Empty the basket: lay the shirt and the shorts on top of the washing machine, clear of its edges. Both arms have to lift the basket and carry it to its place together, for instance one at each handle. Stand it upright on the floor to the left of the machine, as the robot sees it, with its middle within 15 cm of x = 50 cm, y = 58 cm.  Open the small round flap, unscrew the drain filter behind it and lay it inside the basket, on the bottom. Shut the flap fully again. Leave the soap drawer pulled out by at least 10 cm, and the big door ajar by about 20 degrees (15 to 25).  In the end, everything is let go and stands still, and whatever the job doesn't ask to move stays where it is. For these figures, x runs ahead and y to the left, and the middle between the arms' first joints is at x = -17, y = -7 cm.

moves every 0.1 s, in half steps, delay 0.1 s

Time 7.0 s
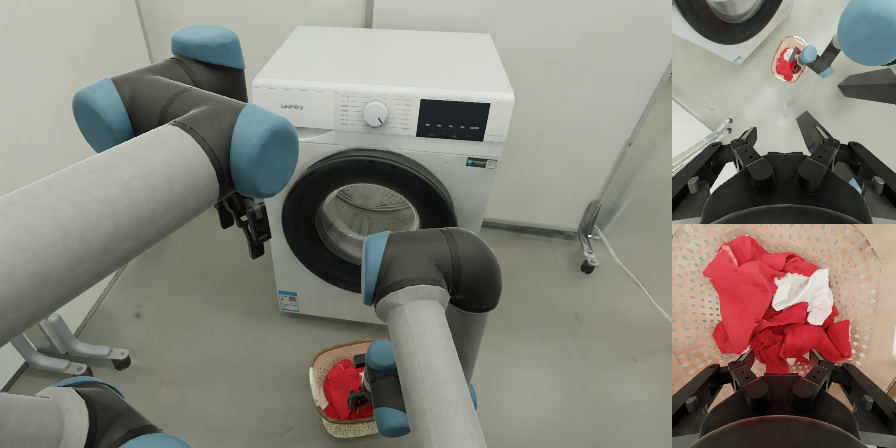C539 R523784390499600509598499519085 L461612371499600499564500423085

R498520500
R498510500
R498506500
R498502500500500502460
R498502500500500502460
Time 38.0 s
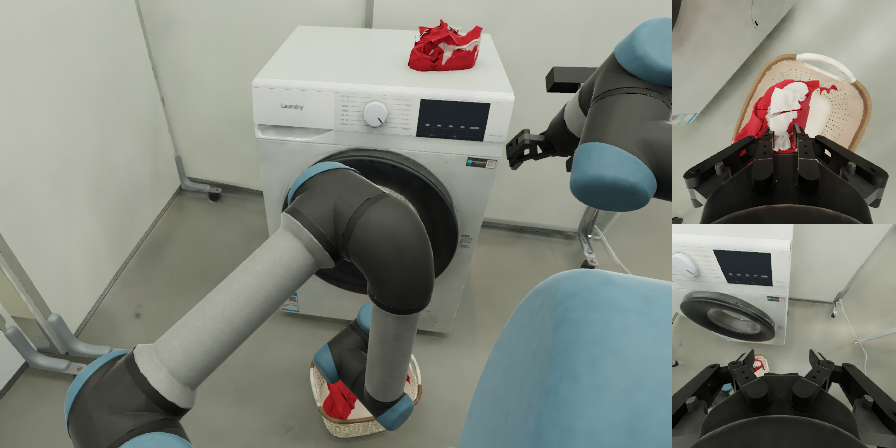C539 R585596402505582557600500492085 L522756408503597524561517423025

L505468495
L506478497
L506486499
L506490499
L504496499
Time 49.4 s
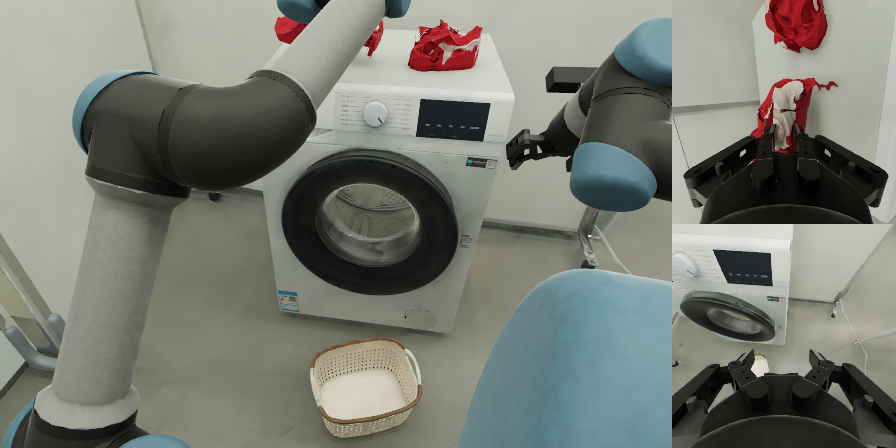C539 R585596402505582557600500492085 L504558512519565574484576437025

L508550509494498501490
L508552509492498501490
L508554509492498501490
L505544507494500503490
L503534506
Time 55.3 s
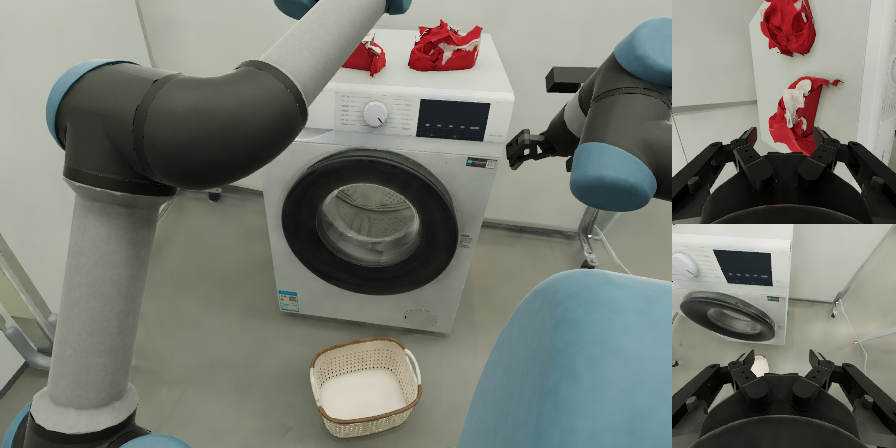C539 R585596402505582557600500492085 L504556505518565574484576437085

L481524461530500495500
L472528448531500494500
L466534433533498494500
L456538416535498492500
L450542401535498492500
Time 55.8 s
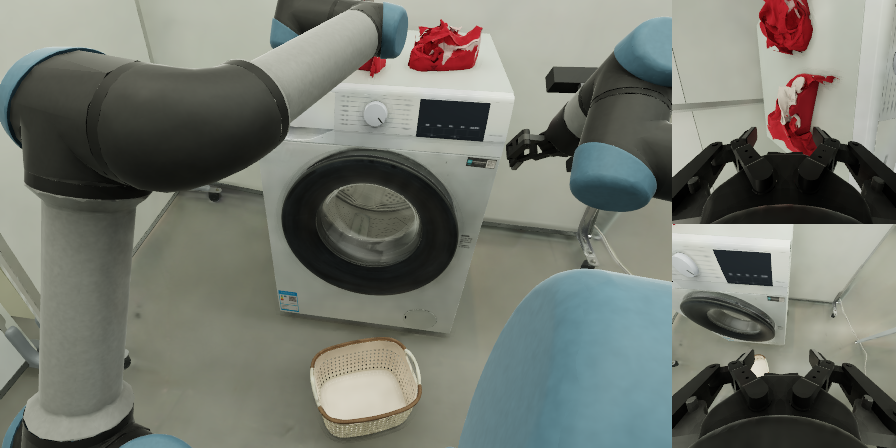C539 R585596402505582557600500492085 L501561499519553582487585448085

L441544387537498491500
L435546376537498491500
L427546367535496492500
L424546359533496492500
L421542358531496492500
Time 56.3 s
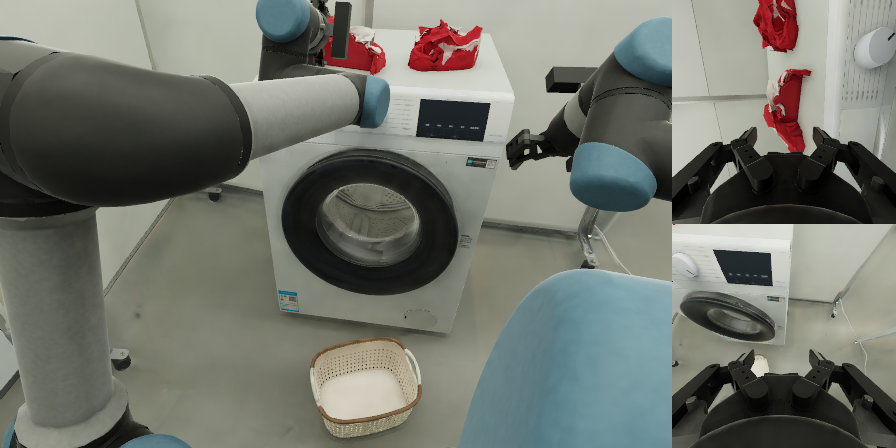C539 R585596402505582557600500492085 L493567485520538590491593463085

L424540361529496493500
L428534371527496493500
L437530385523498494500
L446522404517498495500
L461516428513498496500
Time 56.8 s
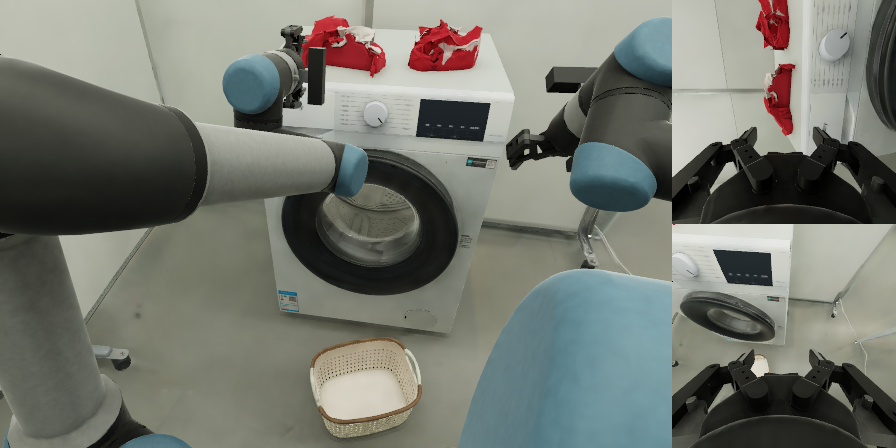C539 R585596402505582557600500492085 L481574463519521596495598479085

L475508454508500497500
L485504472
L493500485
L497498492
L497498496
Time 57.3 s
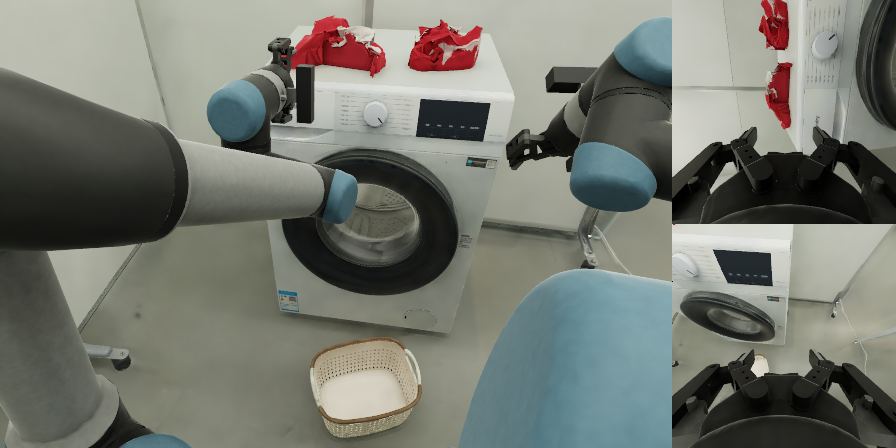C539 R585596402505582557600500492085 L477576456519517597497599483085

L497496496
L498498498
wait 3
L499502504
L501508514504498499500
L501516528510498498500
L500528545515498495500
L498542559523498494500
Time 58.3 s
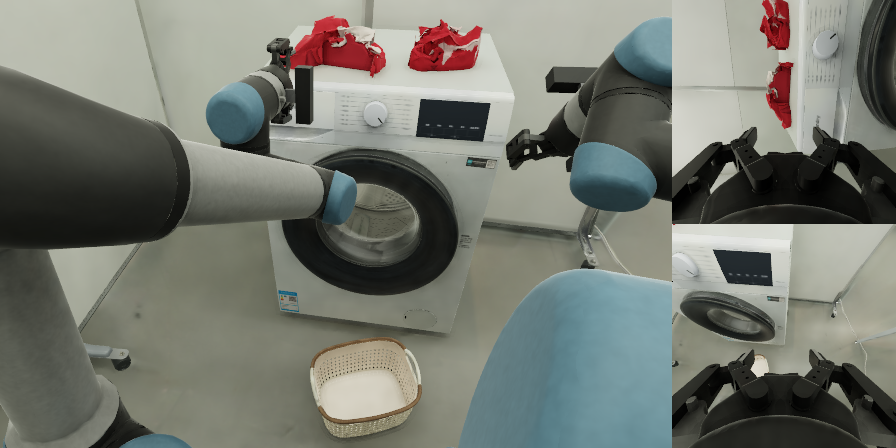C539 R585596402505582557600500492085 L477576456519516597497599484085

L494558570527500493500
L487574574533500492500
L480590571535498494500
L471602564537498493500
L465612553537498493500
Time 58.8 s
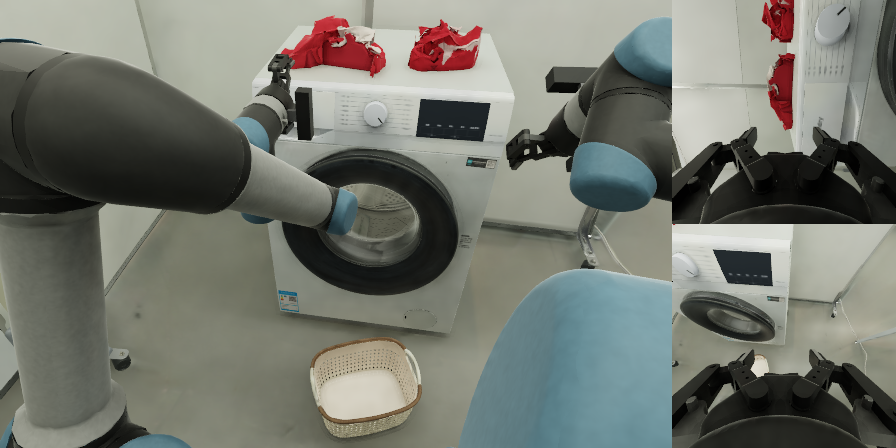C539 R585596402505582557600500492085 L476585467519500598501600500085

L460616540538498495500
L458616526536498496500
L458610514532498496500
L463596507526498497500
L472574501520498498500
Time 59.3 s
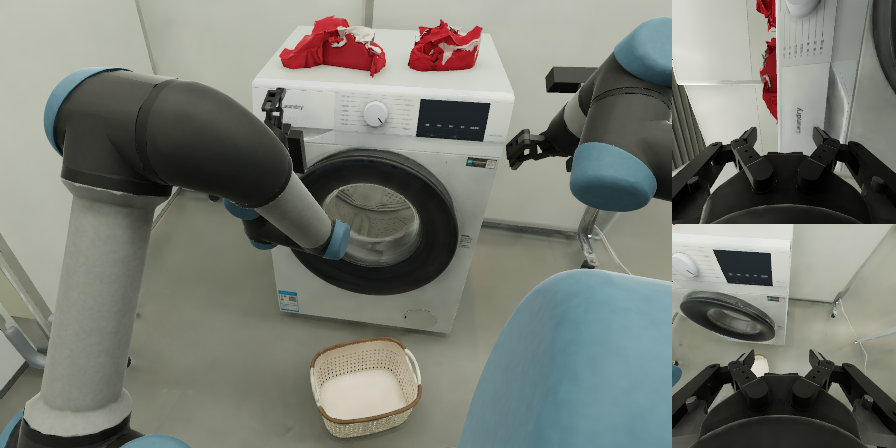C539 R585596402505582557600500492085 L470601472518481597504598518085

L482550501512498500500
L490532500508498501500
L496520501
L498512502
L500508502
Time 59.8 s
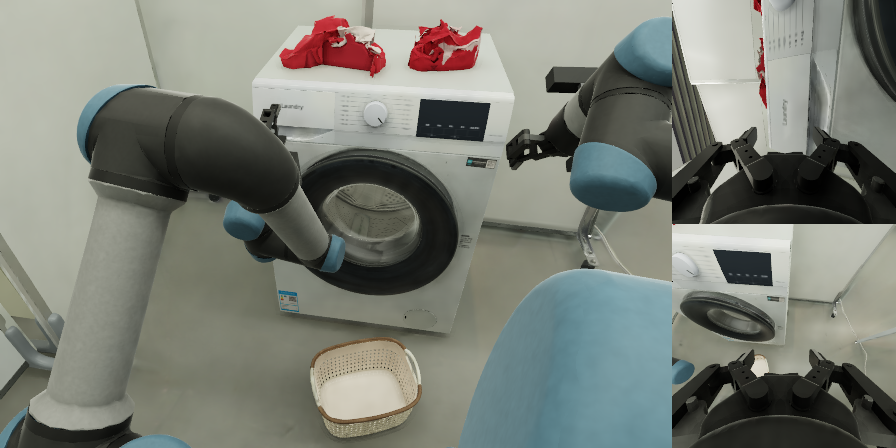C539 R585596402505582557600500492085 L467607472517474595504597525085

L500506502
L500506502
L500504502
hold
hold
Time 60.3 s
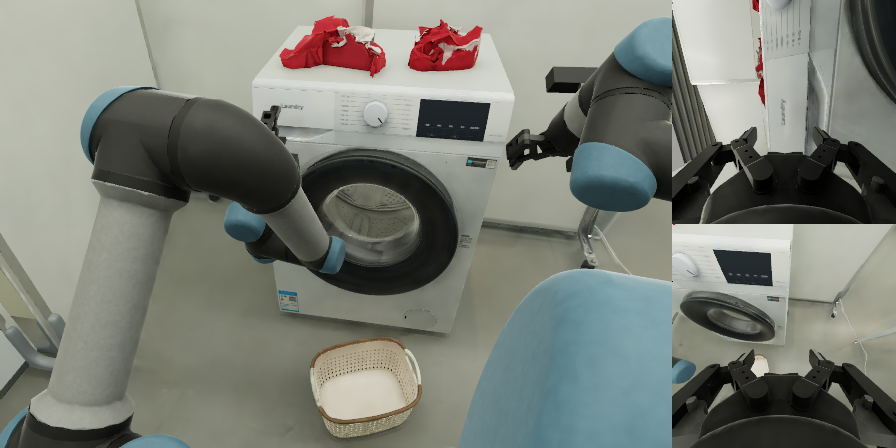C539 R585596402505582557600500492085 L467608472517474595504597526085

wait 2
L504498511
L506496523
L510494533
L511492541
L512492545
L512492547
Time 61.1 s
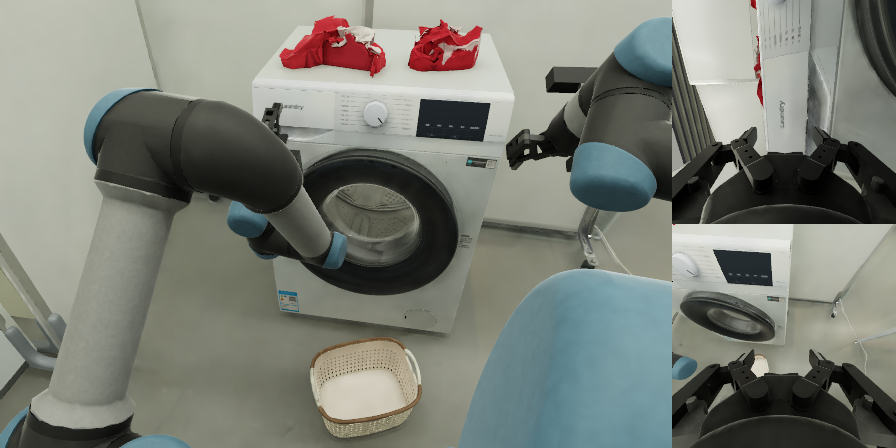C539 R585596402505582557600500492085 L468608476516474595504597526085

L512492545
L508494533
L506496521
L502488512
L501480506
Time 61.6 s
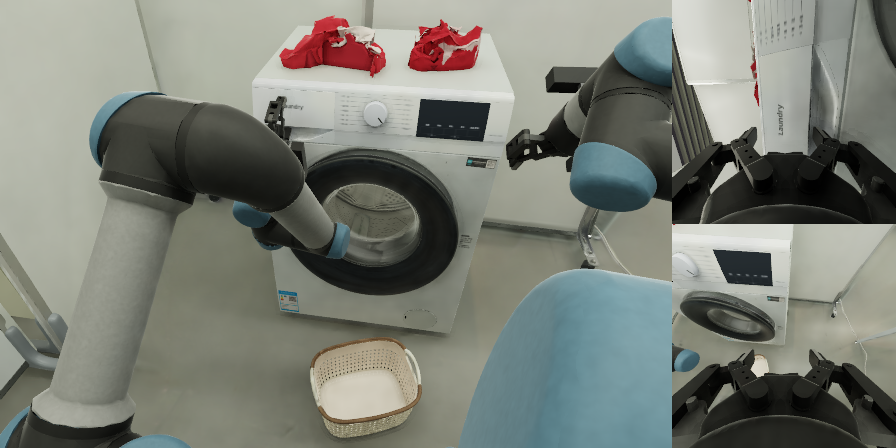C539 R585596402505582557600500492085 L470607482516474595504597526085

L500480502
L500482500
L498486498
L497488496
L497490496
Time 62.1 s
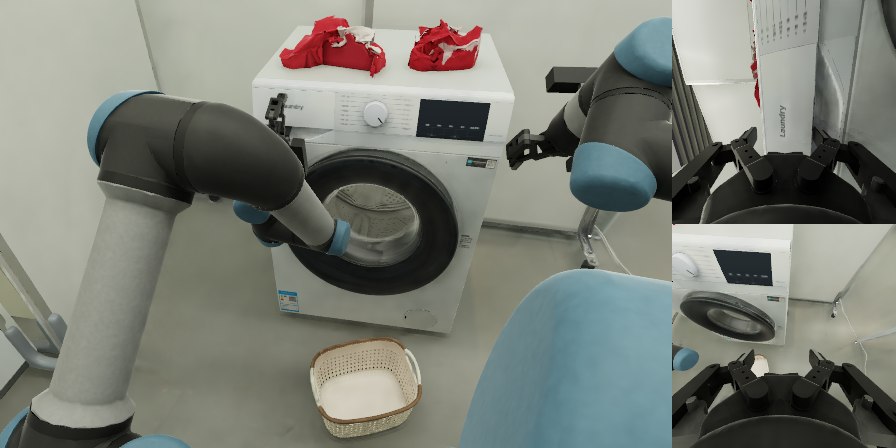C539 R585596402505582557600500492085 L470606483517474595504597525085

L497490496
L497492484
L495492472
L493492463
L492492455
L491492451
L491492449
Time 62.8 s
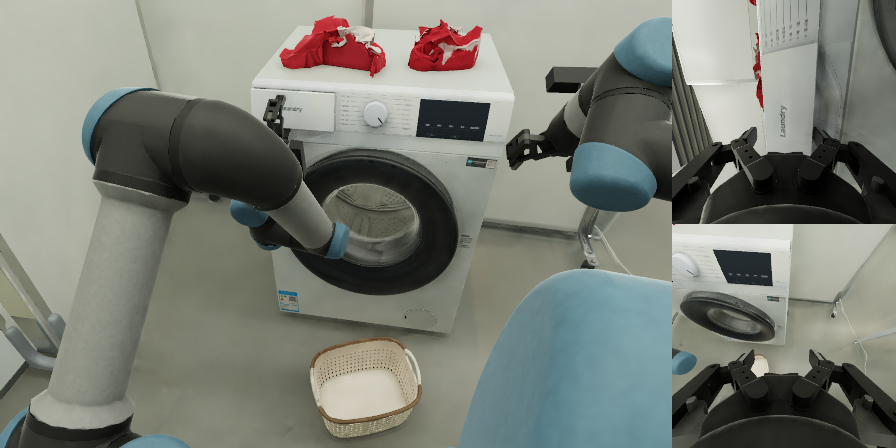C539 R585596402505582557600500492085 L469605479517475595504597525085

L492492457
L492492457
L492490457
L491490453
L491490451
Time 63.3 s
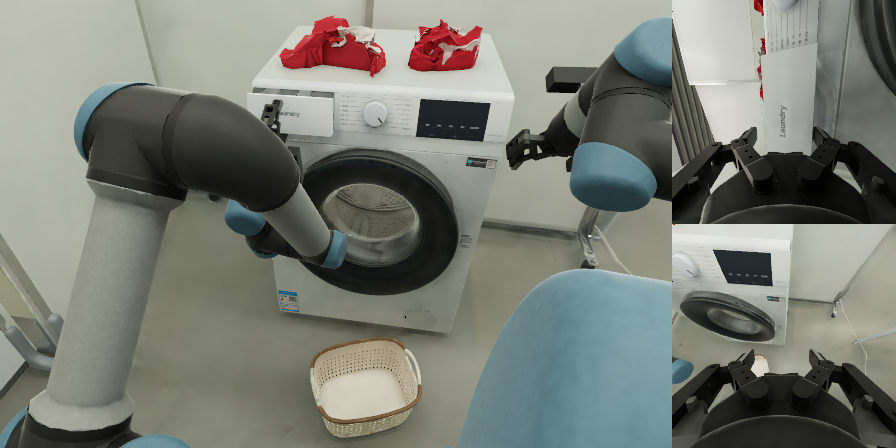C539 R585596402505582557600500492085 L468605473517475595504597525085

L491490449
L490490447
L492490457
L492490457
L492490455
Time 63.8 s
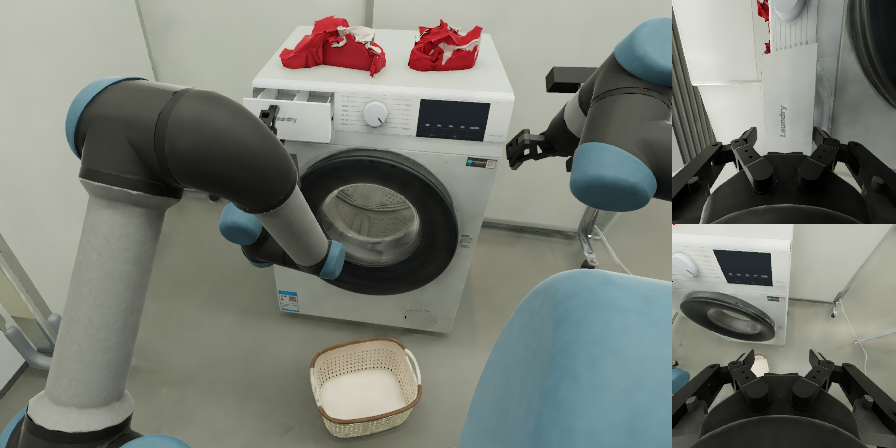C539 R585596402505582557600500492085 L467606466517475595504597524085

L491490453
L491490449
L491490449
L490490447
L492490457
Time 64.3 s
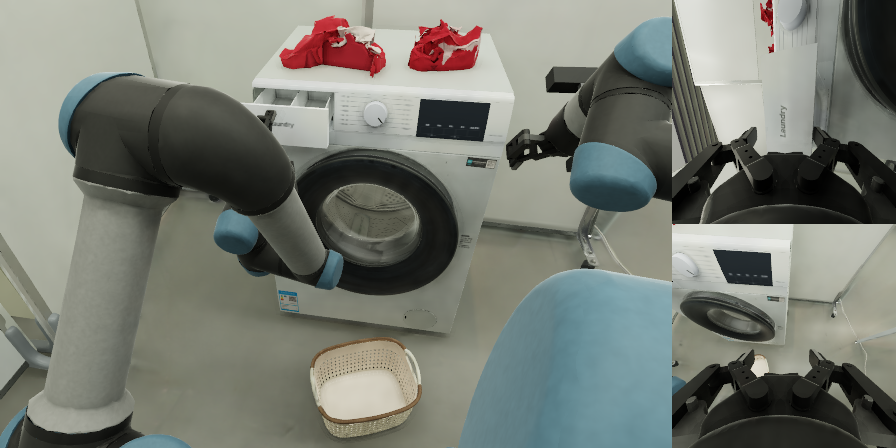C539 R585596402505582557600500492085 L466606459517475595504597524085

L494488467
L496488478
L498488486
L499488492
L497496484
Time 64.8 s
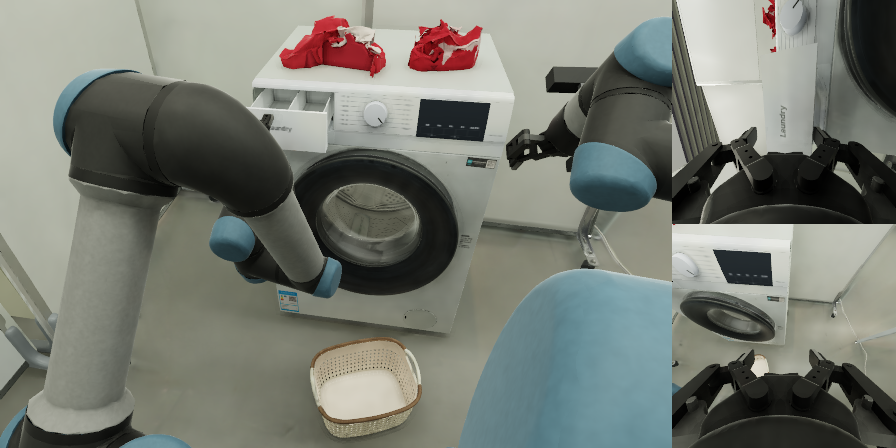C539 R585596402505582557600500492085 L465606455517476595504597524085

L496504476
L494510469
L494516465
L493524463
L493530463
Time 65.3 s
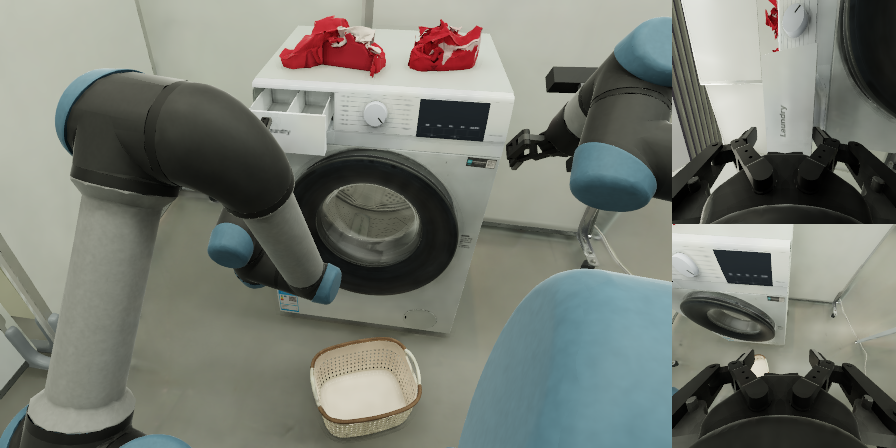C539 R585596402505582557600500492085 L464606452517474595504597526085

L496534466
L498534468
L499532470
L499528472
L499526474
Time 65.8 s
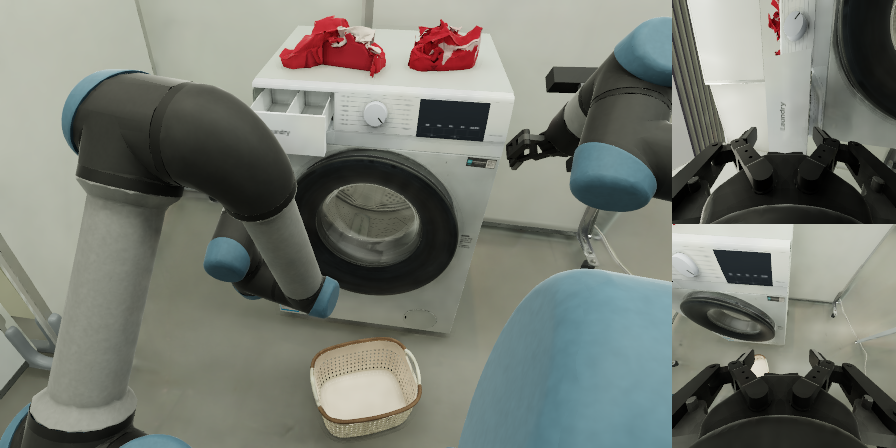C539 R585596402505582557600500492085 L463608446516472595505596528085

L500526476
L500524478
L500522480
L503520481
L503520485
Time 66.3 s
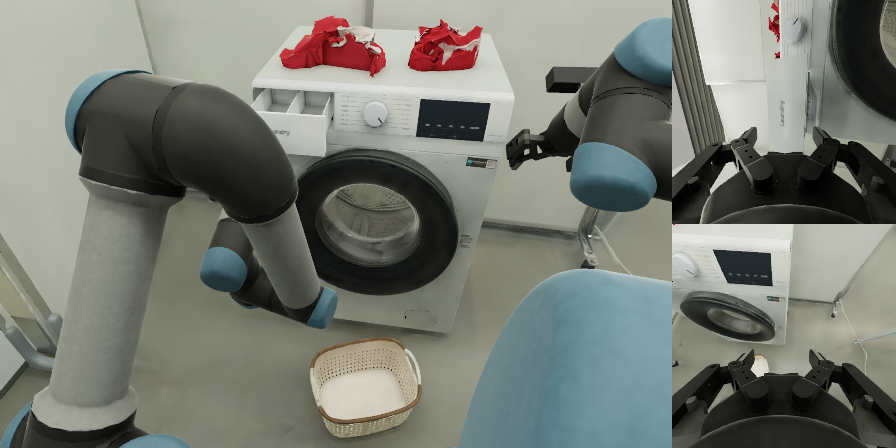C539 R585596402505582557600500492085 L462609441516472595505596527085

L504518487
L502516487
L502516489
L503516491
L503514491
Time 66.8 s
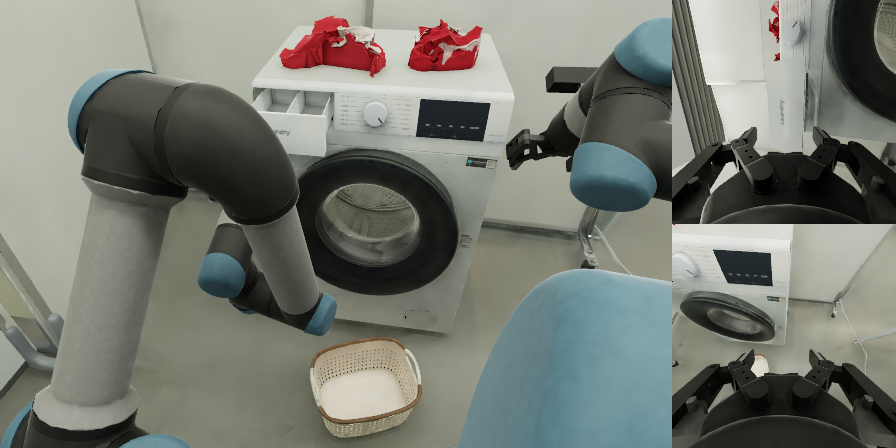C539 R585596402505582557600500492085 L462610439516472595505596527085

L503514493
L503514493
L503514495
L503514495
L503514495
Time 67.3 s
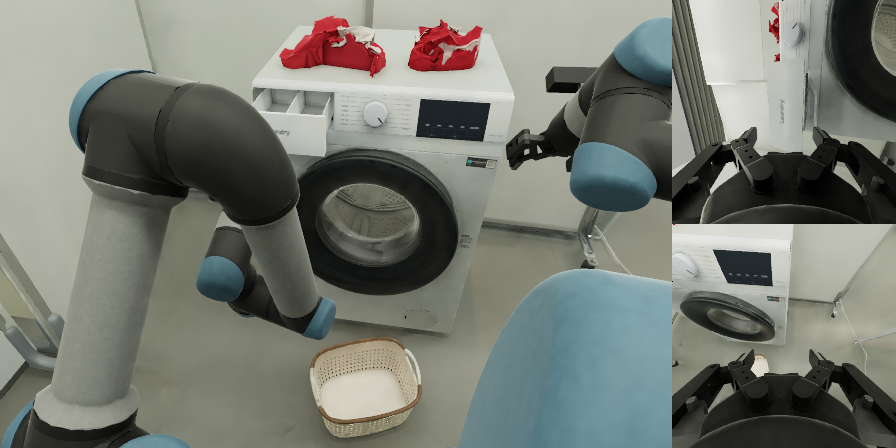C539 R585596402505582557600500492085 L461611437516472595505596527085

L503514495
L505514495
L505514495
L505514495
L503514495
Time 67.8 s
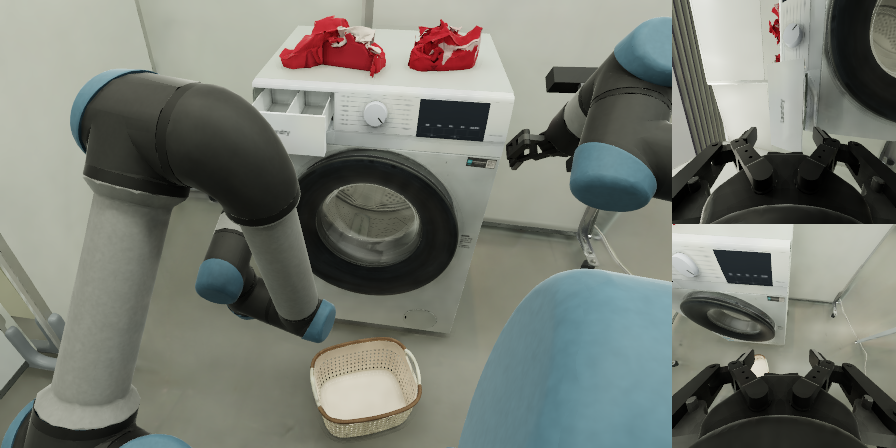C539 R585596402505582557600500492085 L461611436516472595505596527085

L503514495
L504512497
L504512499
L504512501
L505512503
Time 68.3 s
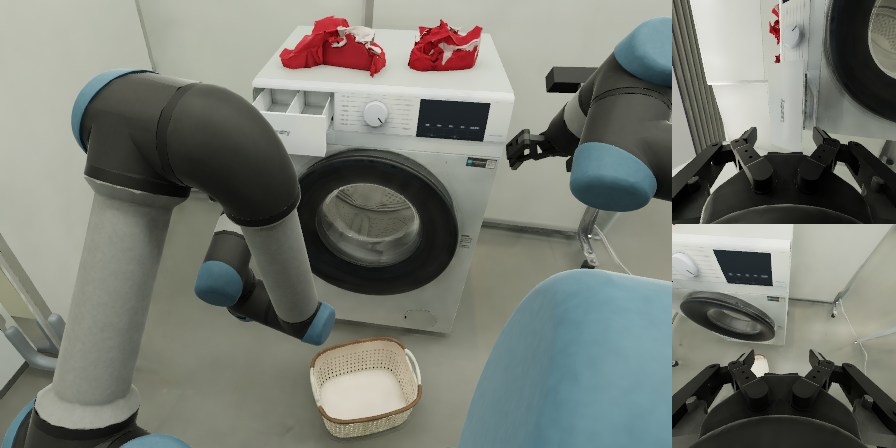C539 R585596402505582557600500492085 L461611435516472595505596527085

L505512503
L505512503
L505510503
L502508502
L502506502
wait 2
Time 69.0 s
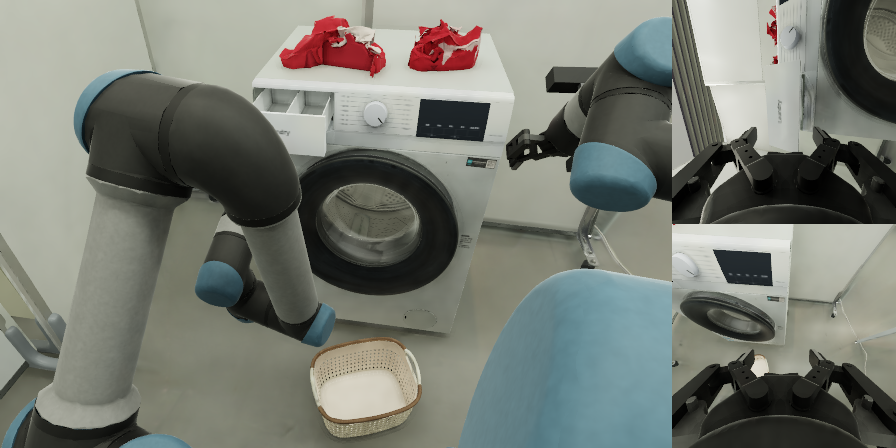C539 R585596402505582557600500492085 L462612436517474595504597526085

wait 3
L500502500498500498500
L504514501493500493500
L511532502485502486500
L517554503478502478500
L523578504468502471500
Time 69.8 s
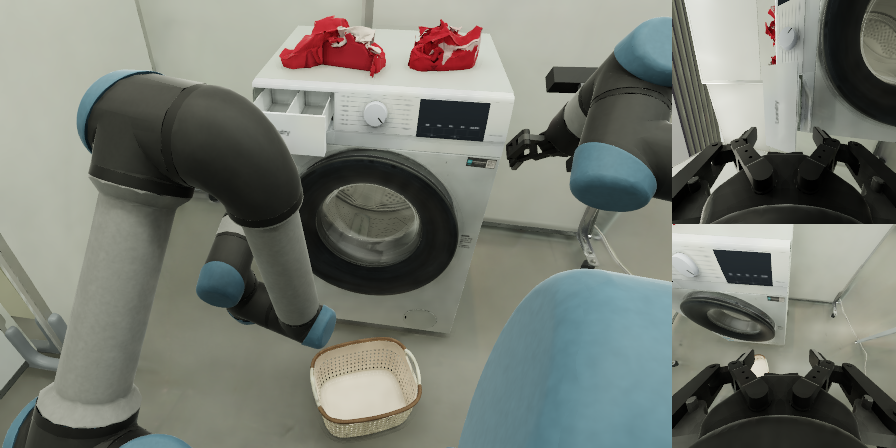C539 R585596402505582557600500492085 L462614436516476596506597523085

L529600501461502462500
L534620498454500458500
L535634492449496452500
L536646483446492451500
L532652476446488449500
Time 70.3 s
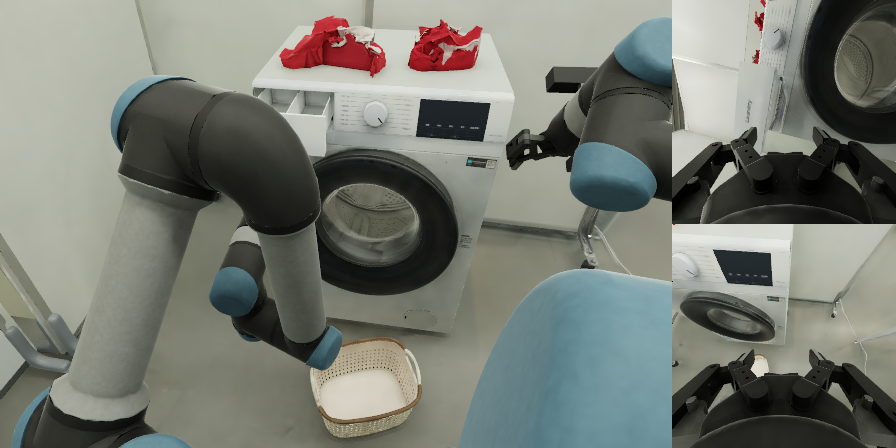C539 R585596402505582557600500492085 L466627436515491599523597505085

L528654466446482451500
L523652459449478452500
L518646452451474454500
L511638447456472459500
L507626446461470462500
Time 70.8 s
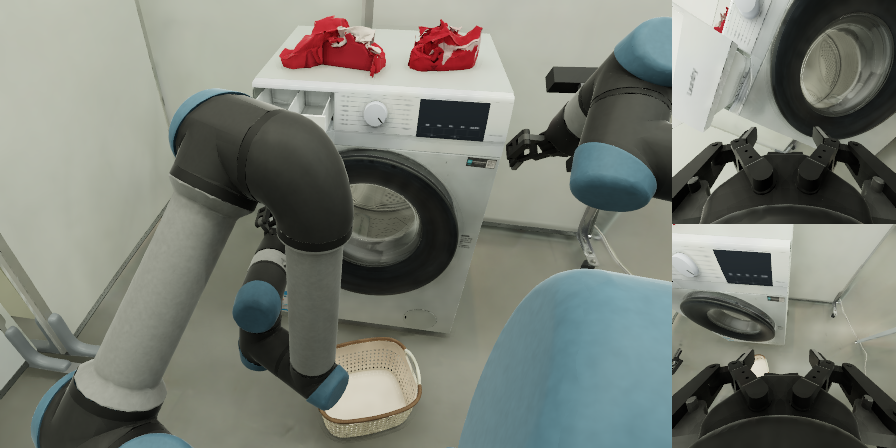C539 R585596402505582557600500492085 L471652431507518598550584481085

L500610445468470467500
L497596448473470472500
L493580450478472478500
L492564457485476482500
L492548465488480488500
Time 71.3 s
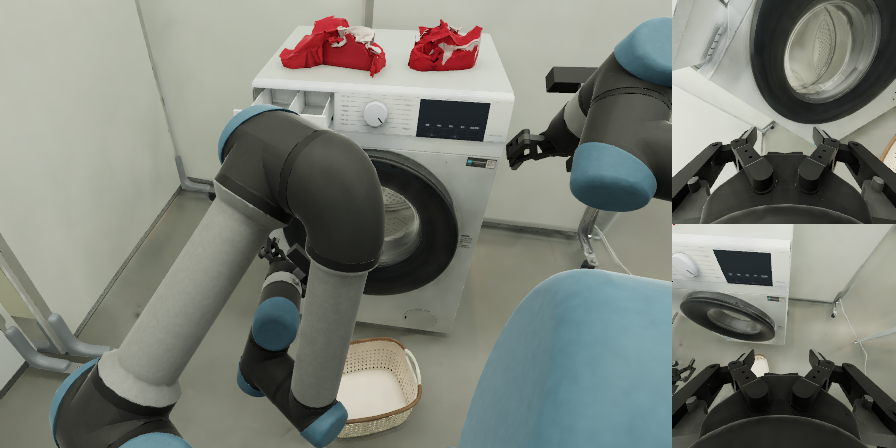C539 R585596402505582557600500492085 L472668423497534594567570476085

L493534475492486491500
L493520483495490495500
L496512491497494496500
L497506494
L498504498
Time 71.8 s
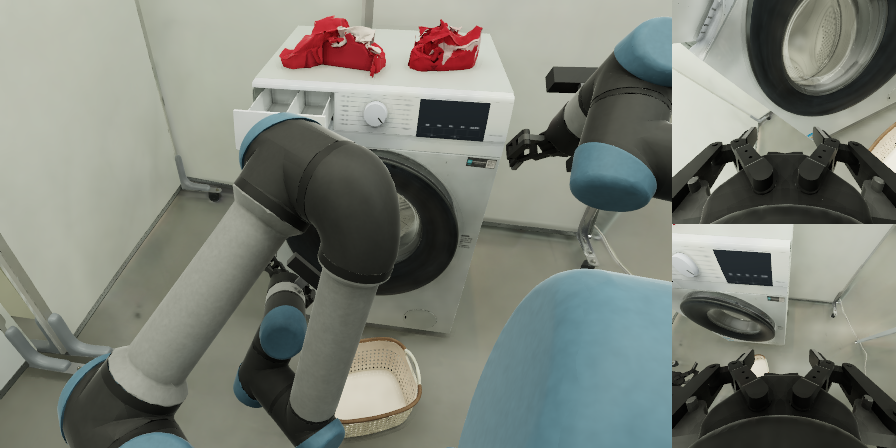C539 R585596402505582557600500492085 L471673420492539592572566478085

hold
hold
L500504500
L506516499497500496500
L516534499494498489500
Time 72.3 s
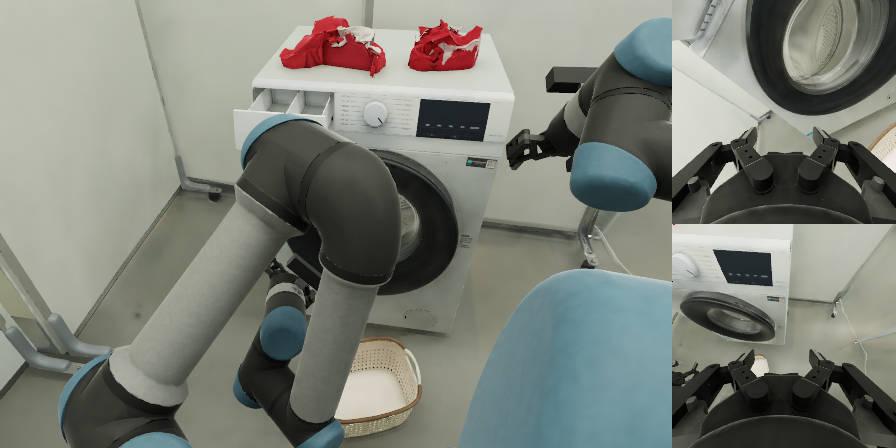C539 R585596402505582557600500492085 L471674419492539592572566479085

L526556497489496482500
L538580495483494475500
L545604492476492468500
L552628485471488461500
L555648478466484457500
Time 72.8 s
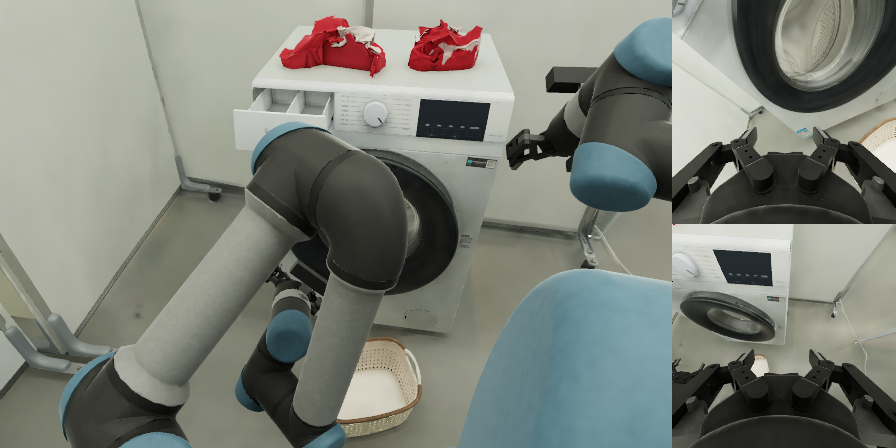C539 R585596402505582557600500492085 L475683419494546589579557476085

L554664470463478454500
L552676460459472453500
L546684451457466451500
L538688442455460453500
L531688433453456456500
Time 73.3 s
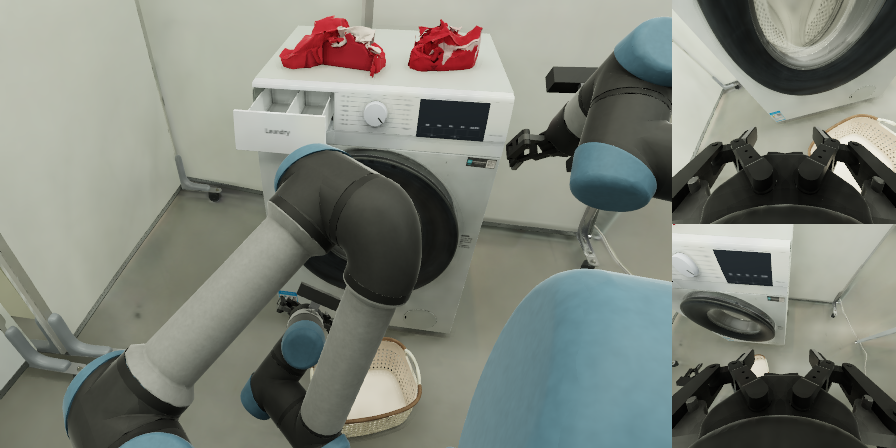C539 R585596402505582557600500492085 L482708414497563577592531478085

L521684427454452460500
L515676424457450463500
L508666421458450469500
L502652422462450472500
L497634427466454478500
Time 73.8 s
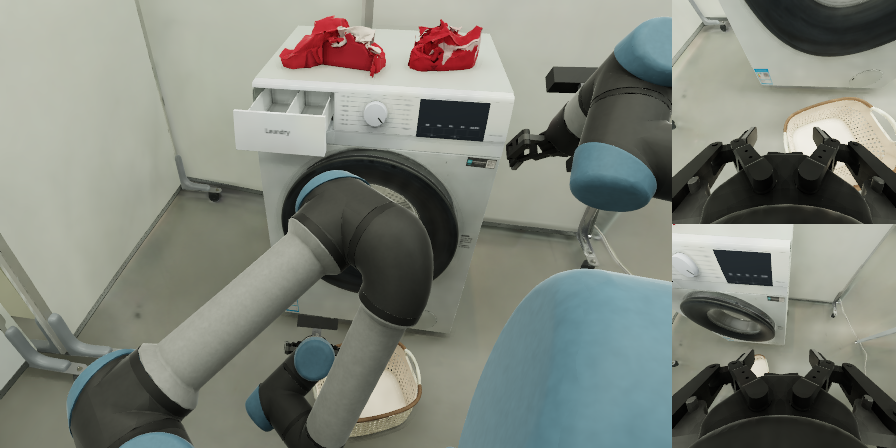C539 R585596402505582557600500492085 L485733404495579561599510495085

L494612434471458483500
L494590446477466488500
L495564460484474491500
L498540476489484494500
L501524486493490497500
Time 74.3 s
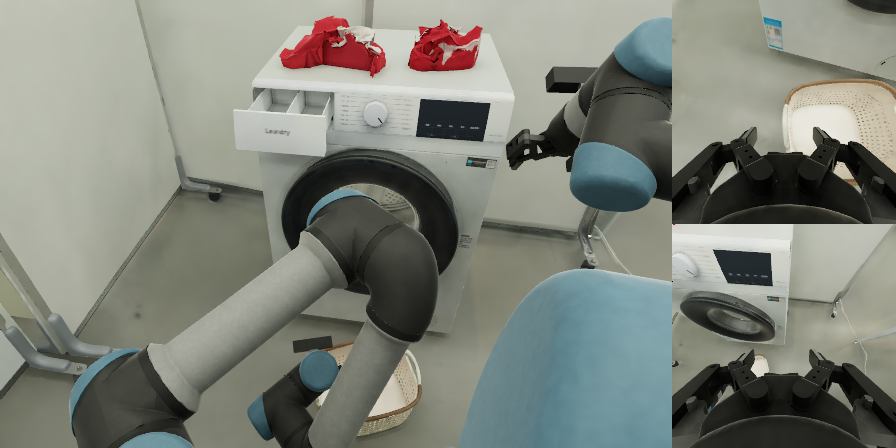C539 R585596402505582557600500492085 L484751394491588546598501518085

L503512493498496498500
L504506497
L504502499
hold
L504500501
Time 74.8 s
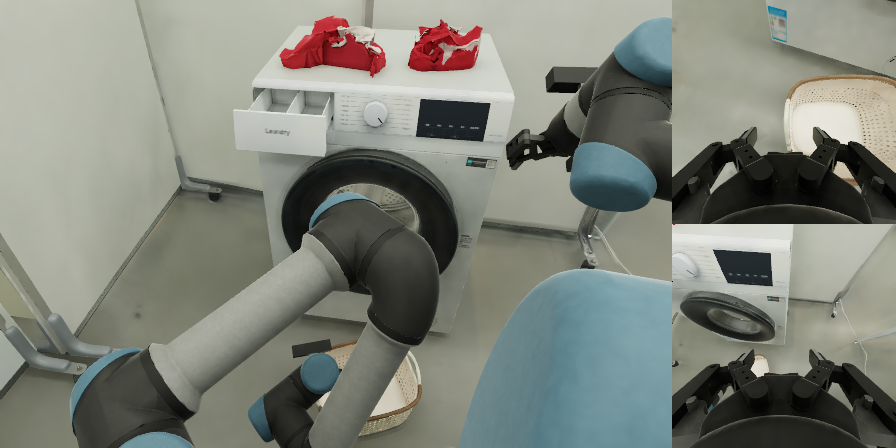C539 R585596402505582557600500492085 L484753392490589544598501521085

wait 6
R503520508498498502500
R509576529492492503500
R514658552487480508500
R514750567482468511500
R512722555486472511500
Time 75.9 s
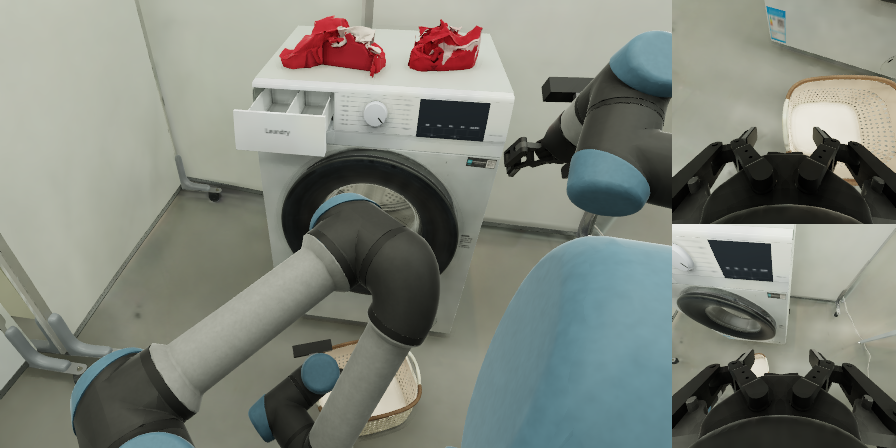C539 R586601403503583556600501494085 L484753392491589544598500520085

R502778546484466515500
R499712527488474512500
R488760512487468517500
R472792491487464519500
R475738486491470516500
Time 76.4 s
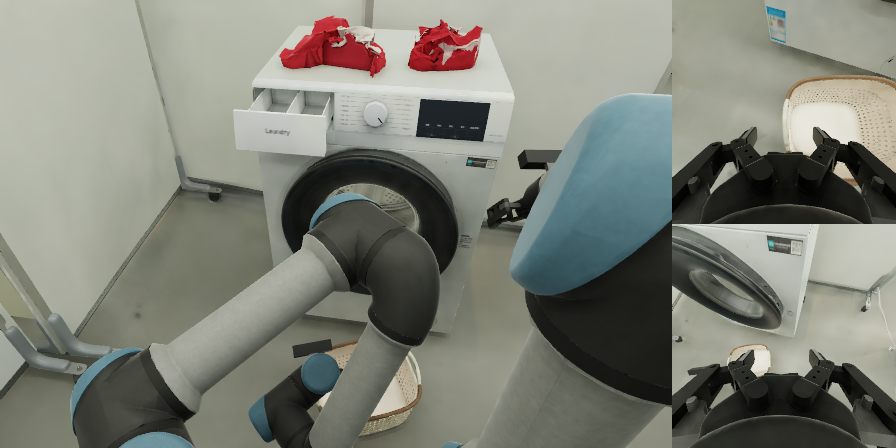C539 R586641412487587548599508511085 L484753392491589544598500520085

R462746468491468518500
R456720457493472518500
R460682456495476515500
R469630465496484511500
R479580475497490507500
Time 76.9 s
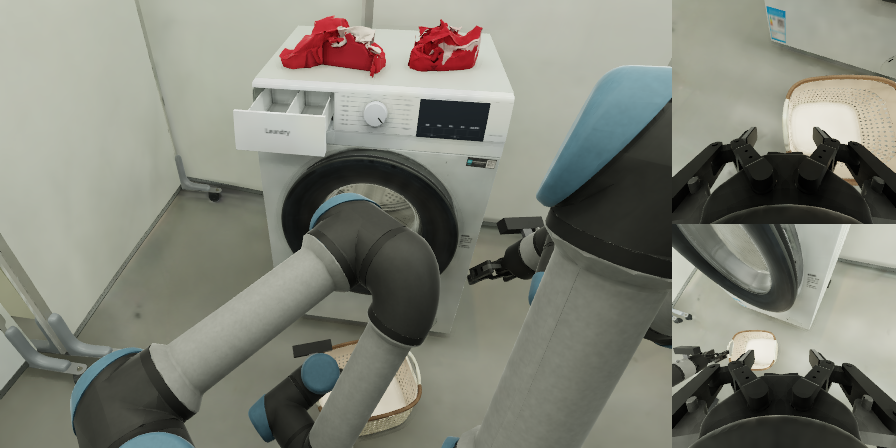C539 R582674408474587541595517525085 L484753392491589544598500520085

R489542486499496504500
R494522491
R497510494
R499506496
hold
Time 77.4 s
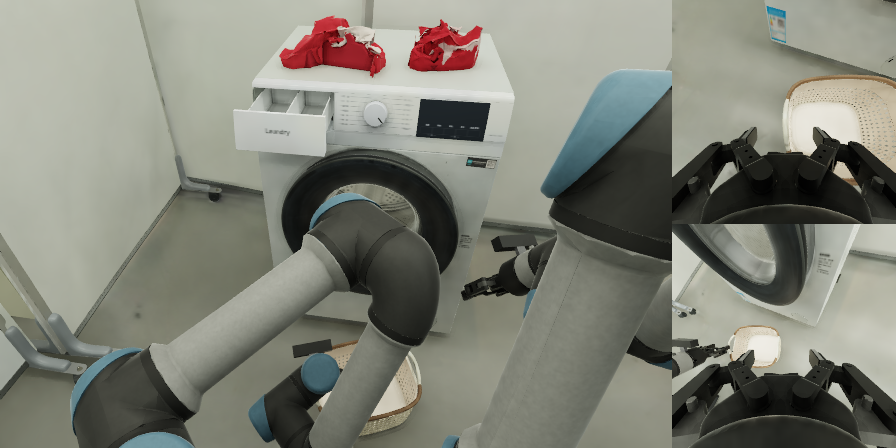C539 R579683405470587540594520529085 L484753392491589544598500520085

hold
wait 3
R499506504
R497530515
R491564528
R483608542
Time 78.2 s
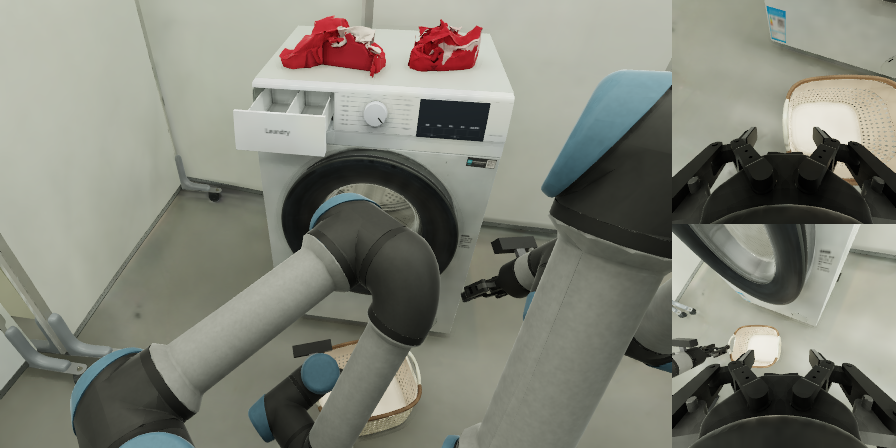C539 R579685405469587539594520529085 L484753392491589544598500520085

R473652552500498498500
R461692552
R445726544
R430748529
R442696517
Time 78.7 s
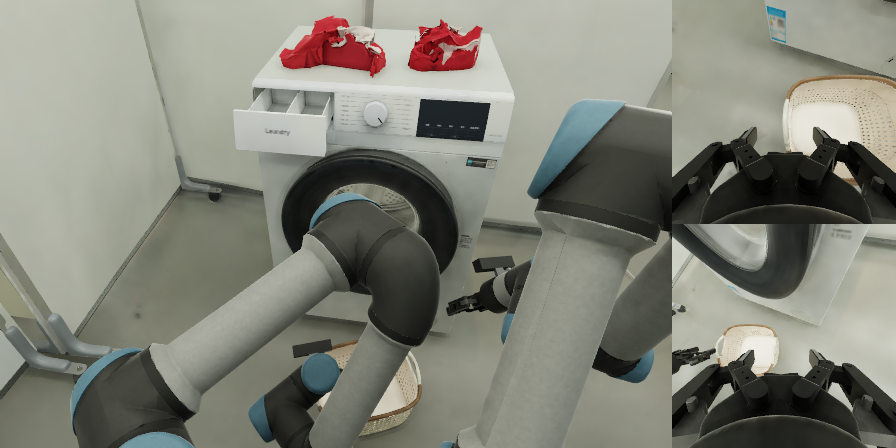C539 R575708412469587539594520529085 L484753392491589544598500520085

R435698500
R430694484498500498500
R428692472
R431676466
R443638468
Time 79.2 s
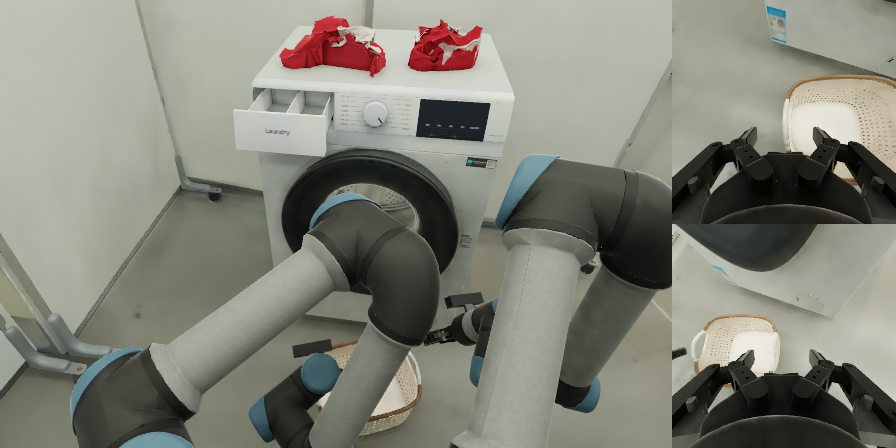C539 R565739412470587538594520529085 L484753392491589544598500520085

R461592477
R475554486
R486528492
R493514497
R496506501
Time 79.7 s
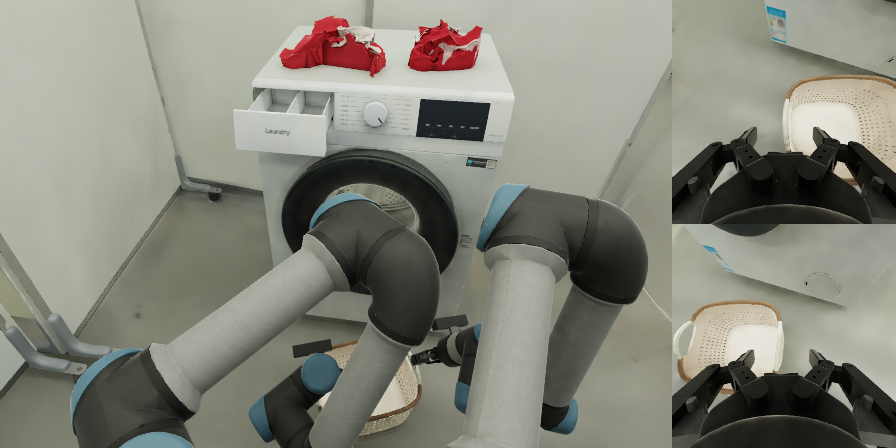C539 R559753408470587538594520529085 L484753392491589544598500520085

hold
hold
hold
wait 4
R495508505500498500474 L499510504500500500472
R489518508500498500474 L498520511500498500472
